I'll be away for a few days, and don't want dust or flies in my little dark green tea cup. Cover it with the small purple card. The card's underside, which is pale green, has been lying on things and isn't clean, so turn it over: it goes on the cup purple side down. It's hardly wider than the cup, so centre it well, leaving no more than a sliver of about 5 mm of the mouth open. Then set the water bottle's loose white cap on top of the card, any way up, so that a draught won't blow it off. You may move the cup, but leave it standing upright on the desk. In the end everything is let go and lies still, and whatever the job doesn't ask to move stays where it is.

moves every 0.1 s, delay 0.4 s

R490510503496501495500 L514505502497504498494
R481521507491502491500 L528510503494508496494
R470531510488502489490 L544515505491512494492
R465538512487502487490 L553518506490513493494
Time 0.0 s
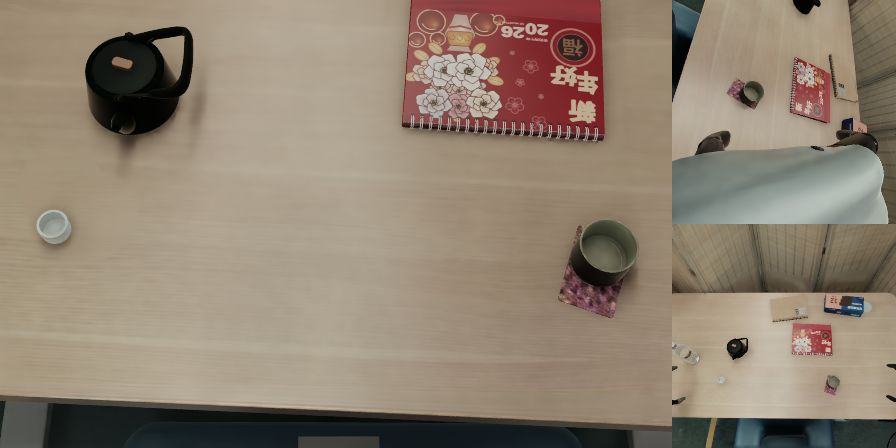C564 R602649330441569543498446584104e619581255 L411656338548572550482453586105e382591261

R460541513486502489491 L557520507490513492492
R460542513486503489495 L558521507490513492494
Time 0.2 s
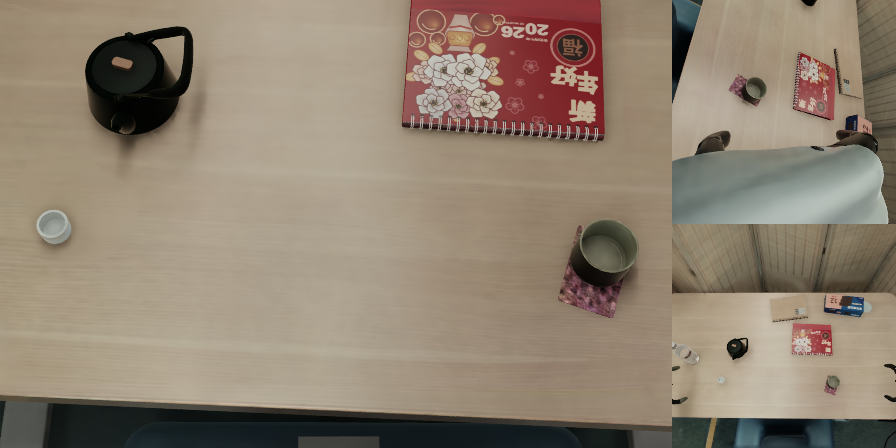C564 R598653331447575539496451587104e619580256 L416658338552573544485457589102e382591263

R460542513486503489492 L559520507490514493492
R459543512486503489494 L558520507490514493494
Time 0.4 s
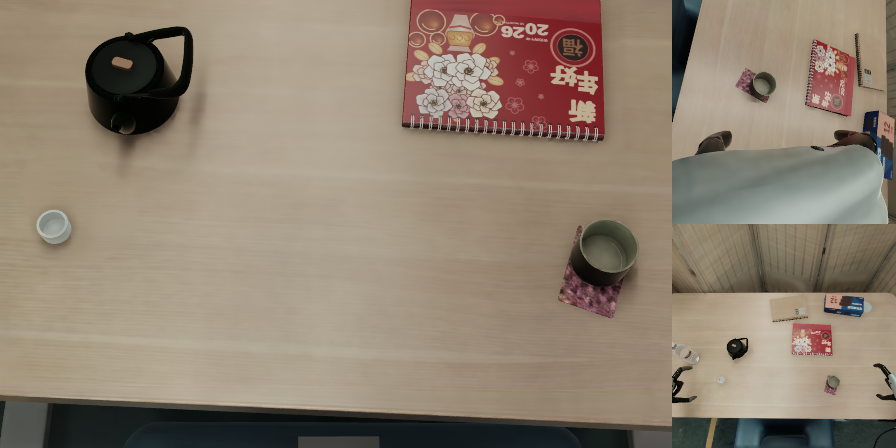C564 R591661333457584533492460591096e618581260 L426662339559573534492464593096e383591268

R464540511487503490500 L557520507490513493491
R468536509487503491500 L557520508490513493494
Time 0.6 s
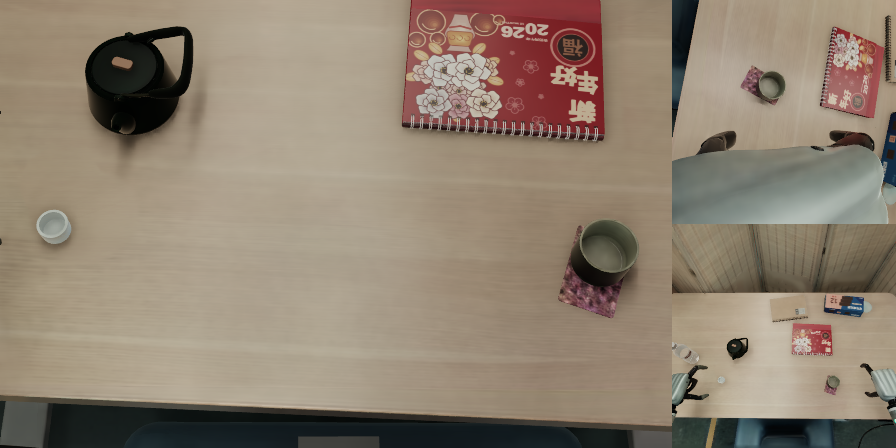C564 R584670336467591525490471595091e616585265 L438666340566572523499471596089e385593273

R480527507490503491500 L559520508491513493492
R485520504492503493500 L558521508491514494494
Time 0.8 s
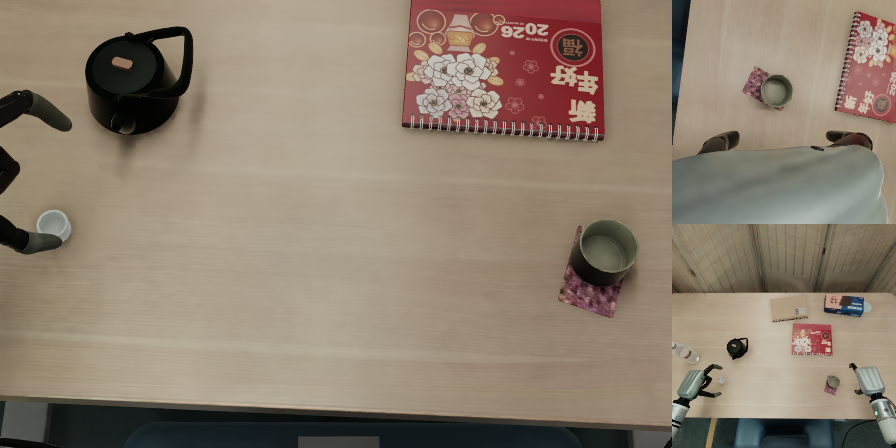C564 R577679339478596516489482598085e613592272 L450670341571570511507478597083e388595279

R494511501495502496500 L553519506491513494500
R496503501 L547516506492512495500
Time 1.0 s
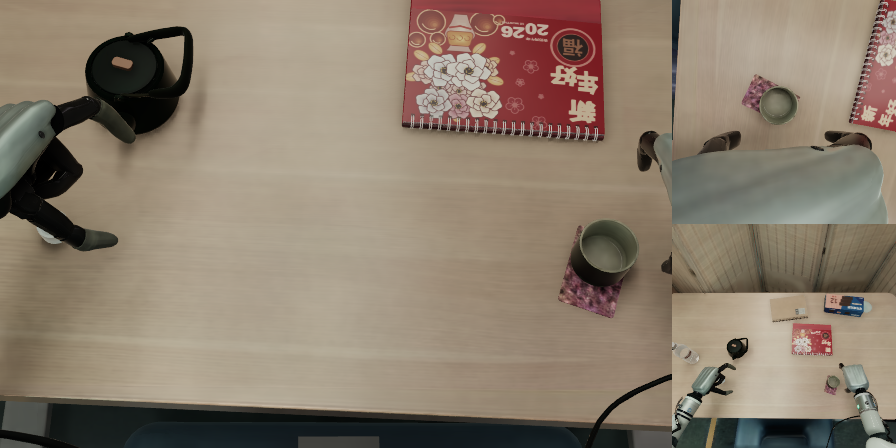C564 R571686341485599507490492599085e607598280 L461674342575566499515485598077e392597286

L535512504494511496500
L525510503495510497500
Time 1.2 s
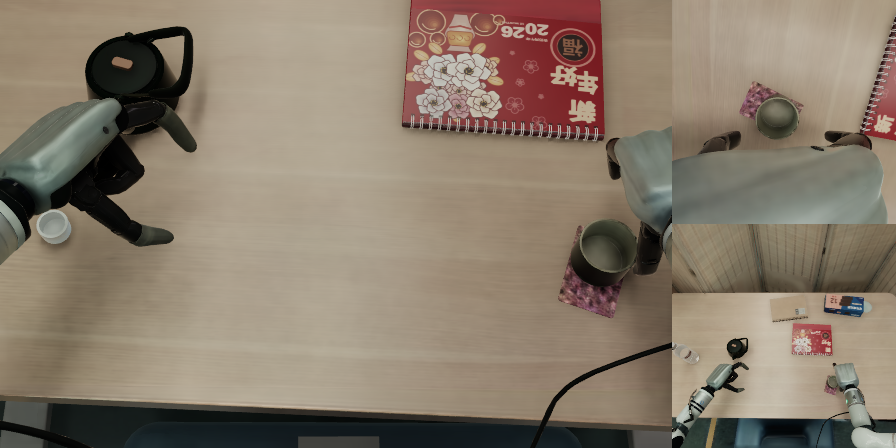C564 R568691342491600501492498600085e603601285 L473679344578561487523491597071e397600292

L511507501497505499500
L504504500
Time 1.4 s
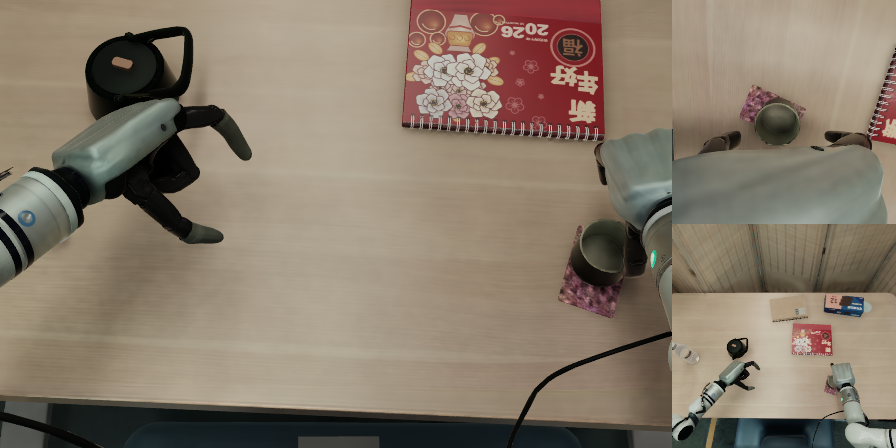C564 R567692342491600499492500600085e601602287 L482682345579556477530496595071e403602297

hold
hold
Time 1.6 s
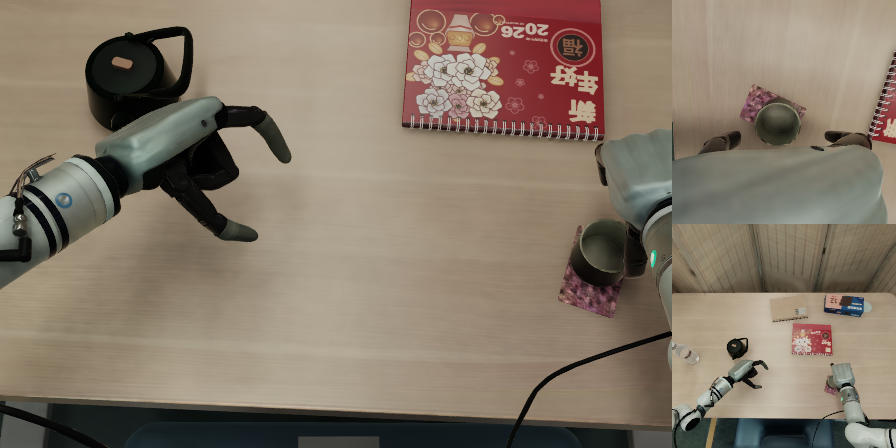C564 R567692342491600499492500600085e601602287 L487683346579552469536499593071e407603300

hold
hold
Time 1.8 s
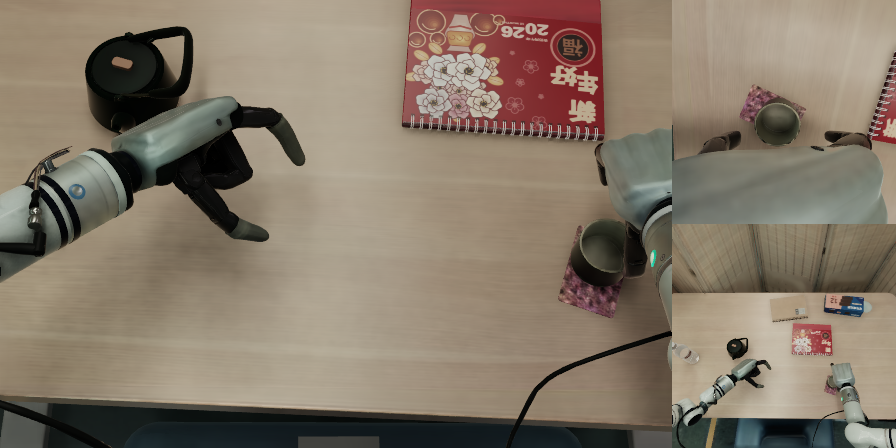C564 R567691342491600499492500600085e601602287 L488684346579553468538500593071e409604301

R500507497
R499514495
R497521492
R497522494
R498515495
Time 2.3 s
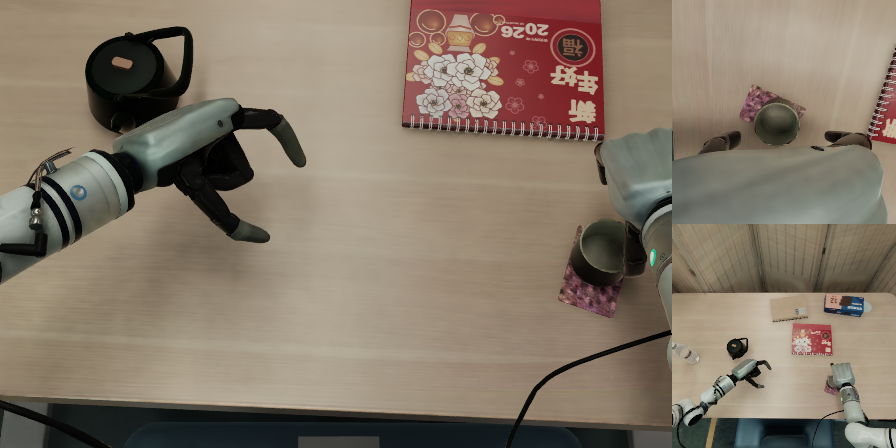C564 R568692342492600500492499600085e601603287 L488684345579553468538500593071e409604301

R499510497
R499511498
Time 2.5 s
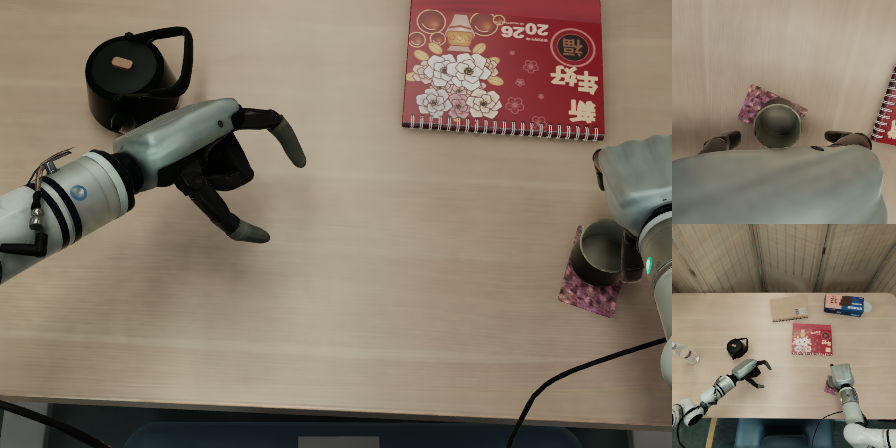C564 R567696341492600500492499600085e599606286 L488684345579553468538500593071e409604301

R499509497500500500480
R498505497500500500480
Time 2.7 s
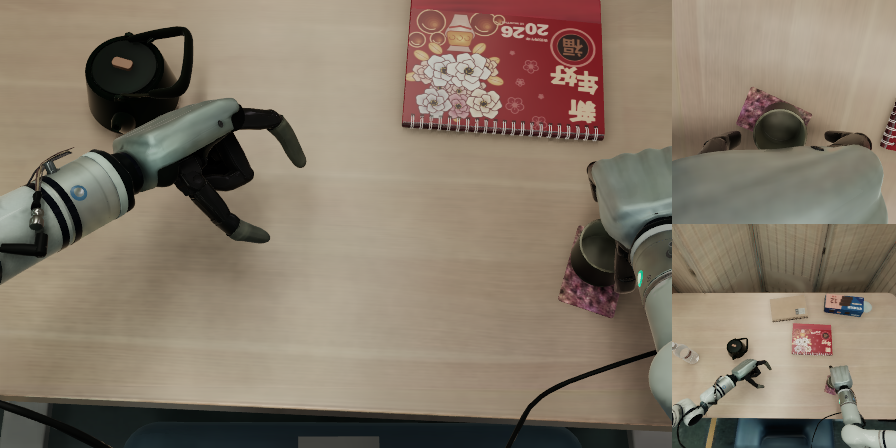C564 R567699340492600500492500600085e598608285 L488684345579553468538500593071e409604301

R499502499500500500473
R500501499500500500480
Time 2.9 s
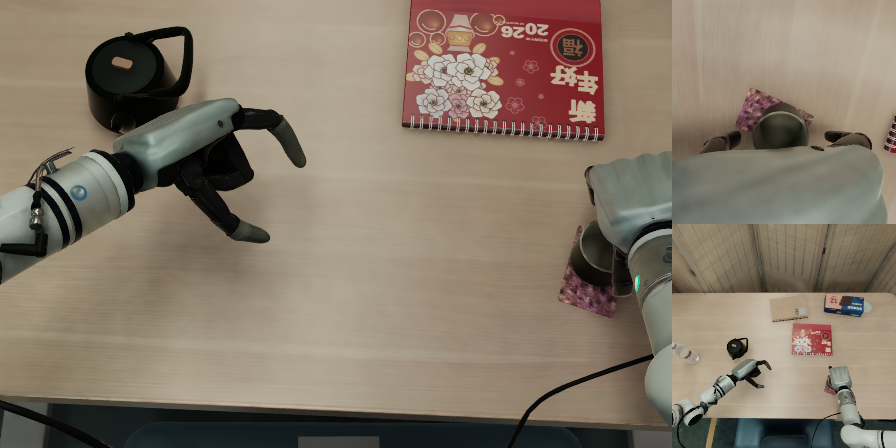C564 R567701341492600500492499600085e598609285 L488684345579553468538500593071e409604301

R500501499500500500490
R500500499500500500490
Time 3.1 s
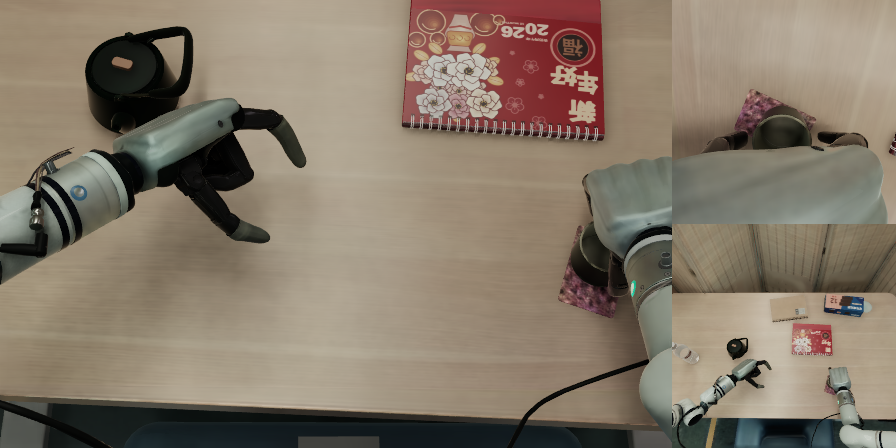C564 R567702340492600500492499600063e597610285 L488684345579553468538500593071e409604301

R500498499500500500490
R500495499
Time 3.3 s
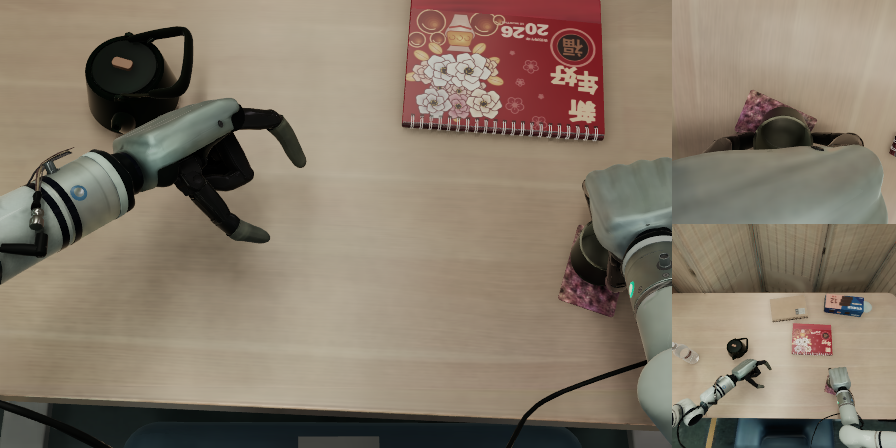C564 R567702340492600500492499600055e597610285 L488684345579553468538500593071e409604301

R501488500
R502482501
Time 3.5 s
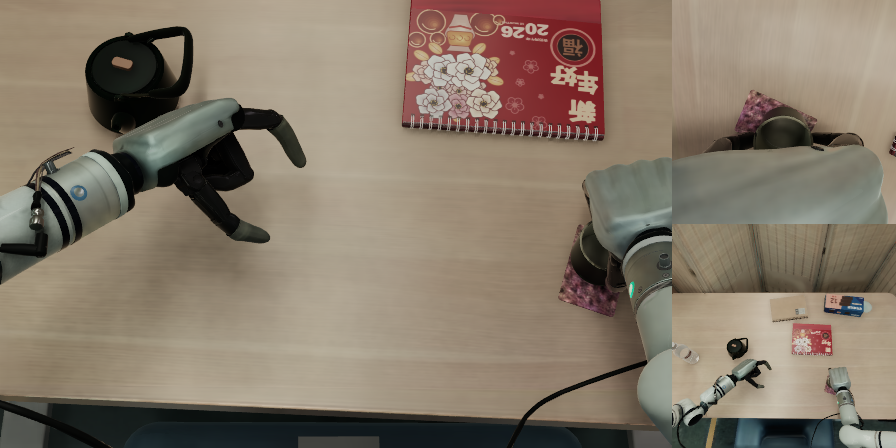C564 R567702340492600500492499600055e597610285 L488684345579553468538500593071e409604301

R502487502
R502495502
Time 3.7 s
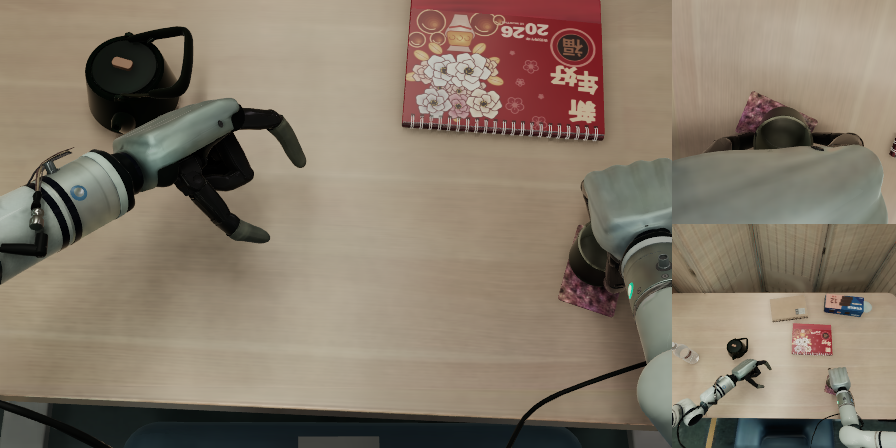C564 R566702340492600500492500600055e597609285 L488684345579553468538500593070e409604301

hold
hold
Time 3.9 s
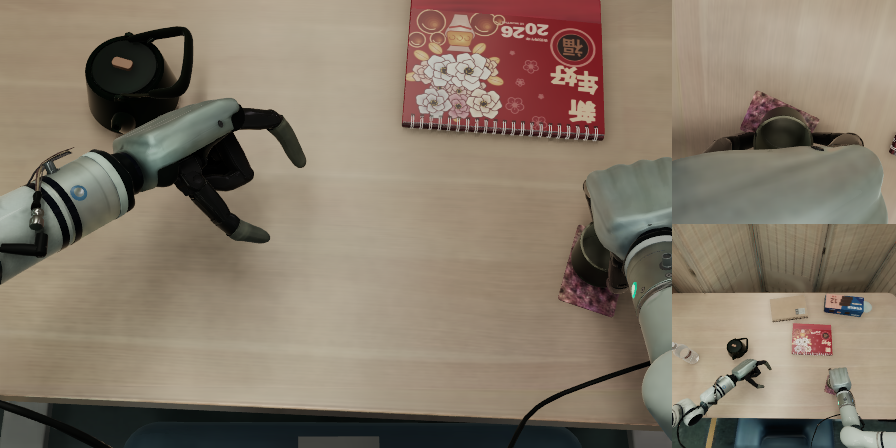C564 R566698339492600499492500600055e598608285 L488684345579553468538500593070e409604301

hold
hold
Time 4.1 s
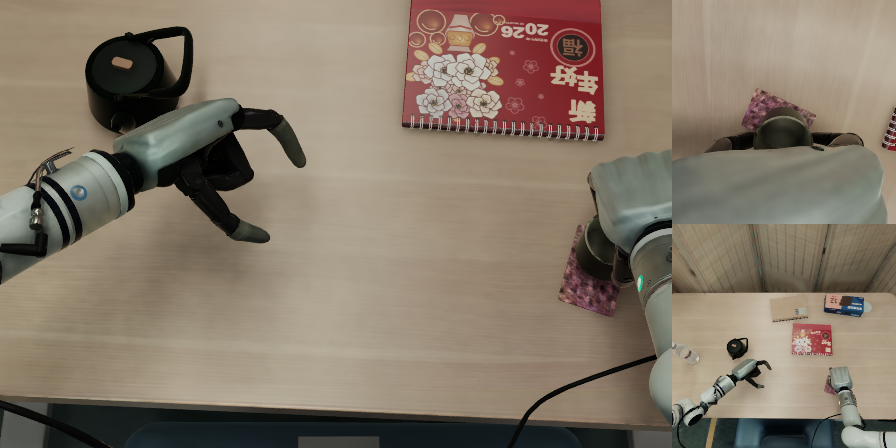C564 R567697340492600500492500600055e599607285 L488684345579553468538500593070e409604301

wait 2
R488493502500499500490
R476486504500498500490
R461487506500497501490
R455492506500497501490
R450499506500497502490
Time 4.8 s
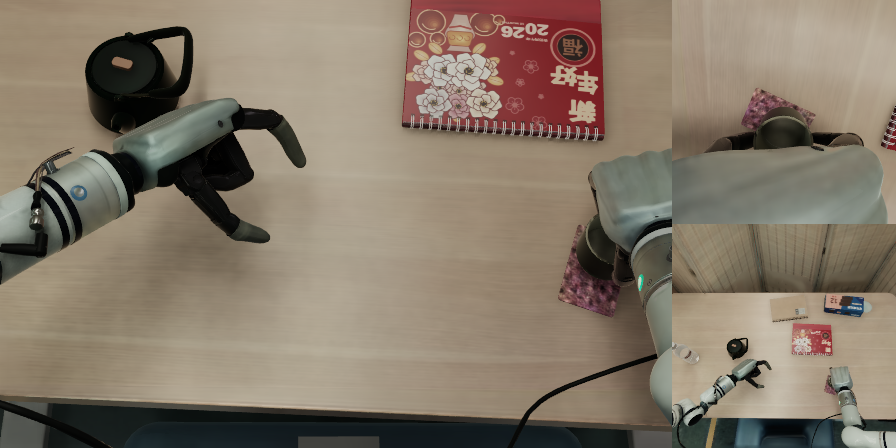C564 R566696340493600500492500600055e598607287 L488684345579553468538500593070e409604301

R451504506499497501490
R458512505
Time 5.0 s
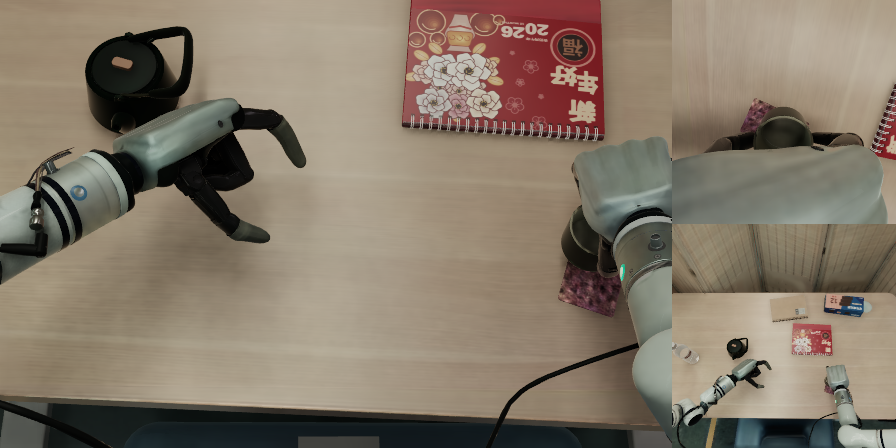C564 R559693342493600500490499599055e595607289 L488684345579553468538500593070e409604301

R463517504500498501490
R477519501
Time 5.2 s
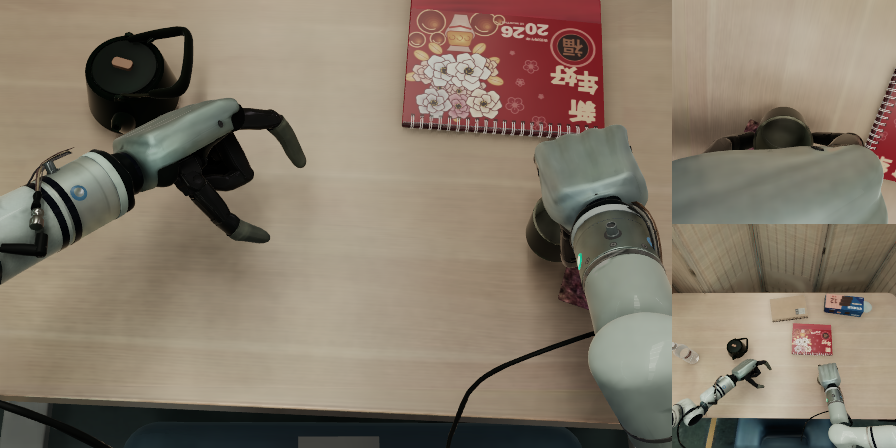C564 R549692343492600500487499599055e589610293 L488684345579553468538500593070e409604301

R486518500500498501490
R495513500
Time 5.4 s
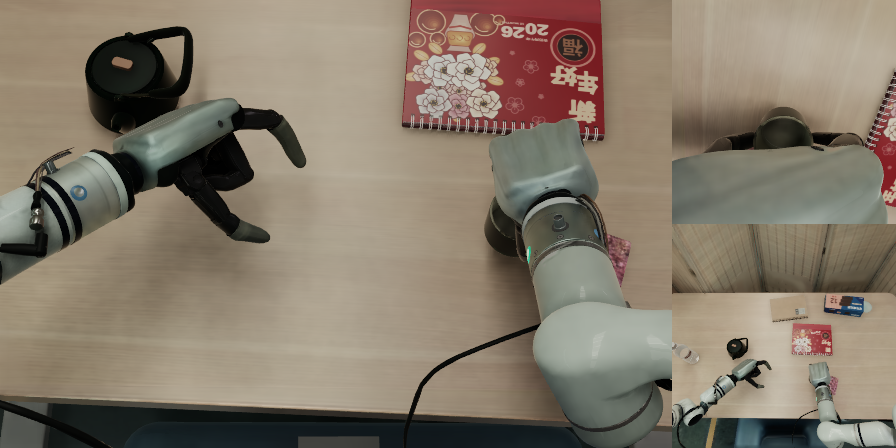C564 R540694345492600499486500599055e583613295 L488684345579553468538500593070e409604301

R497509498
R498506499
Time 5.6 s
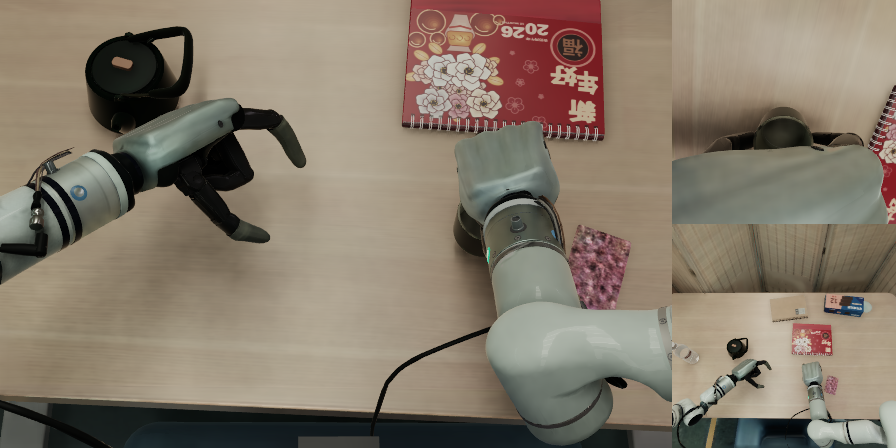C564 R535698346492600499485500599055e578616295 L488684345579553468538500593070e409604301

R499505498e495498504
R499503498e496497505
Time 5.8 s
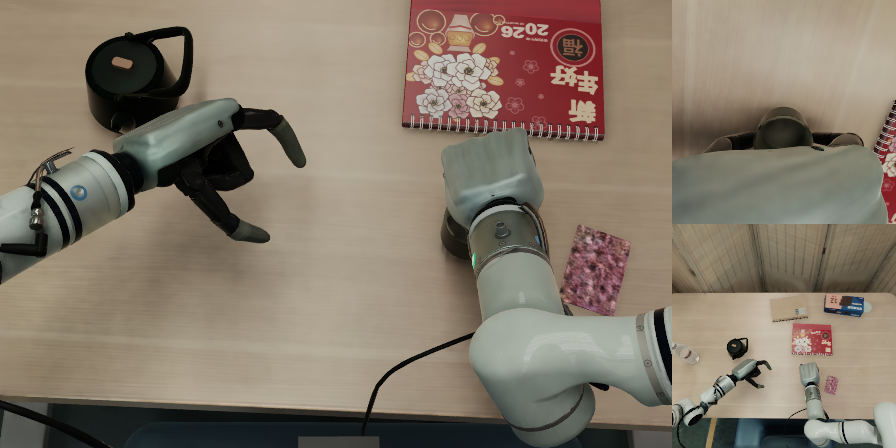C564 R534701346492600499484499599055e576617295 L488684345579553468538500593070e409604301

hold
hold
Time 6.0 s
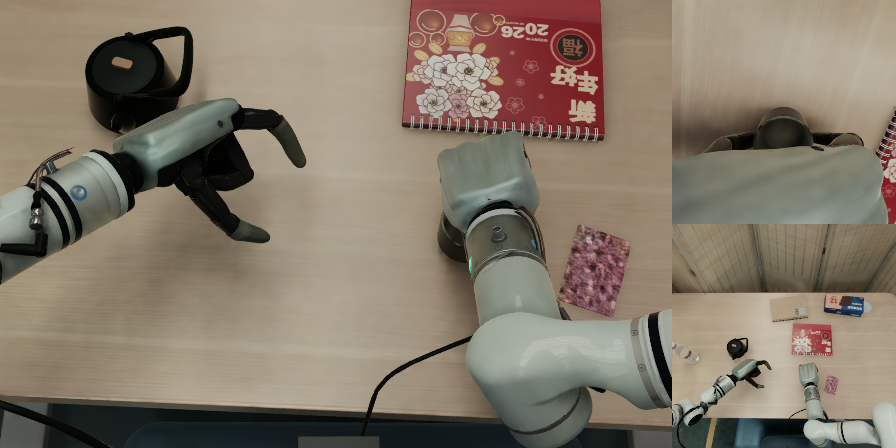C564 R534702346492600499484499599055e576618295 L488684345579553468538500593070e409604301

hold
hold
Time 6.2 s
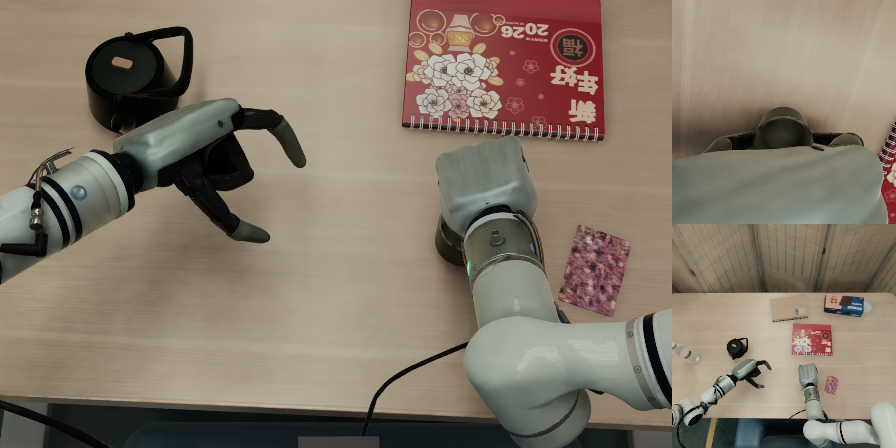C564 R533703345491600499484500599055e575617295 L488684345579553468538500593070e409604301

hold
hold
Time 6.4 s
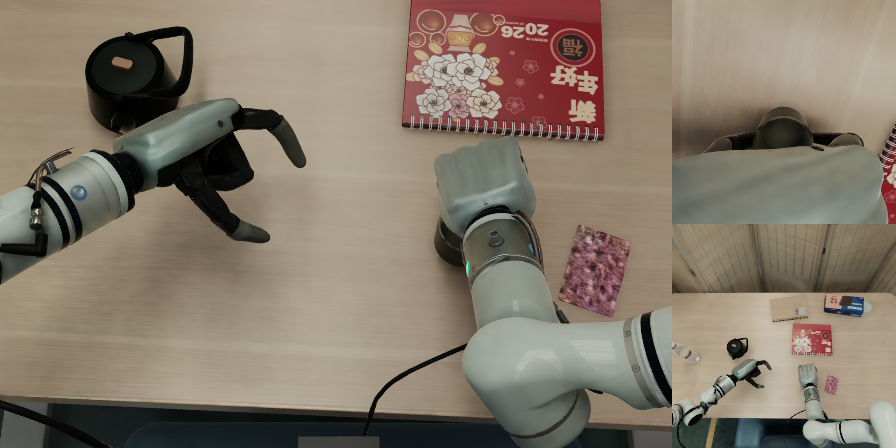C564 R534703345491600499484499599055e575617296 L488684345579553468538500593070e409604301

R500500500500500500530
R500500500500500500530
R500498500500500500517
R500497500500500500505
R499489500
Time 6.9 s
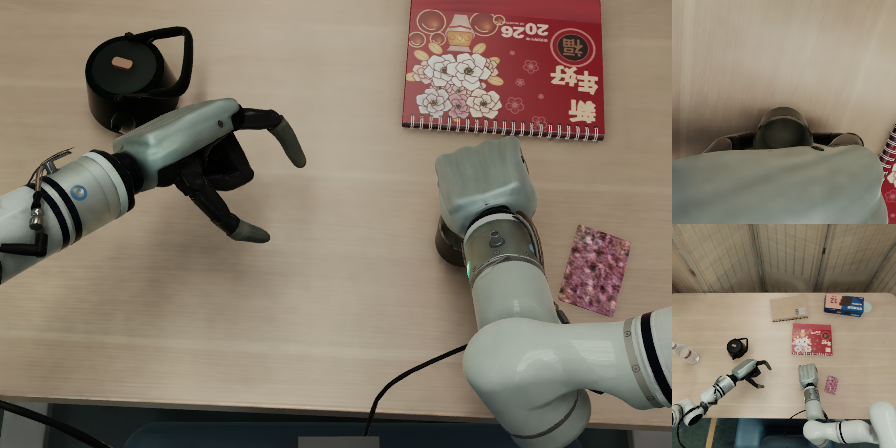C564 R534703345491600499484499599058e575617296 L488684345579553468538500593070e409604301

R499480500
R508478499500491500500e521474510
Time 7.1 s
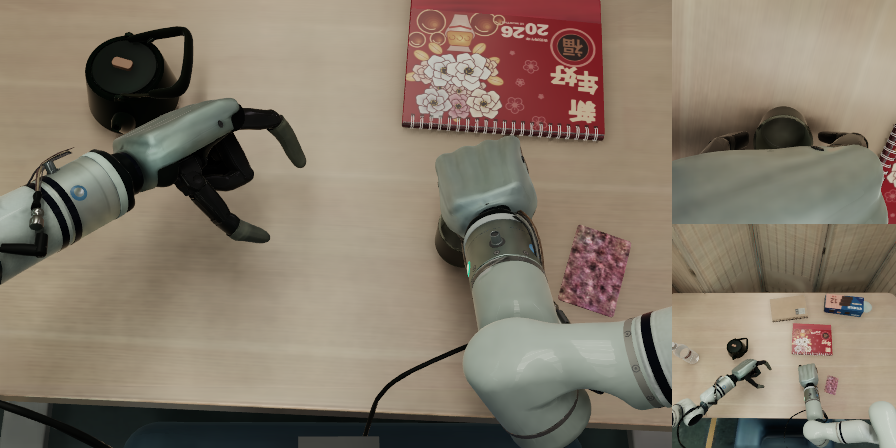C564 R534702346491600499484499599072e575617296 L488684345579553468538500593070e409604301

R517481497500481499500e536463509
R527489495501478498500
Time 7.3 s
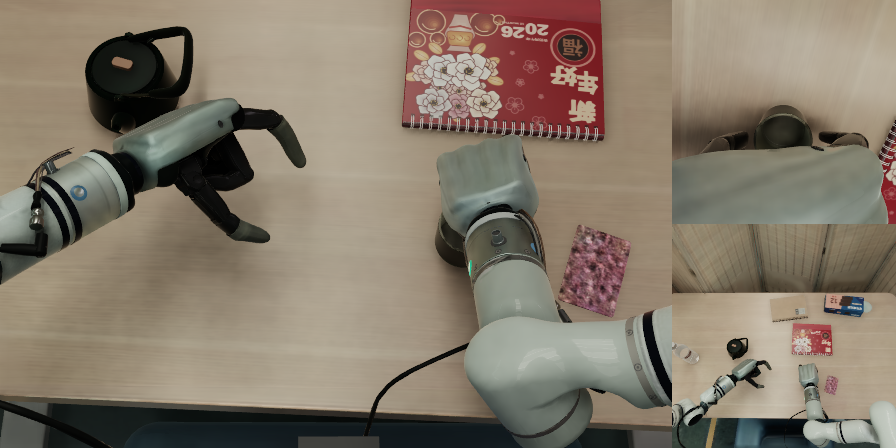C564 R534701345492600499484500599072e575616296 L488684345579553468538500593070e409604301

R529496492500478499500
R531502490500477499500
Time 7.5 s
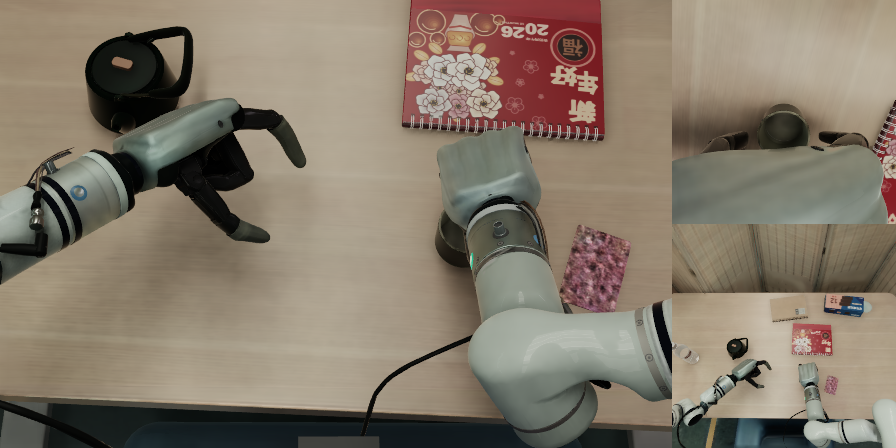C564 R534696345490600499479499598072e580611298 L488684345579553468538500593070e409604301

R530503491500477498500
R531507490500477497496
